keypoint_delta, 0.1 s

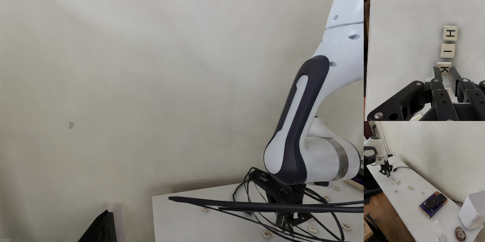R 309 466 428, 0 100 -3, -39 3 92, 17. Camera 494, 0 29 96, 100 0 0

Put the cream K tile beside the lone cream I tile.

R498504503494500521508499490
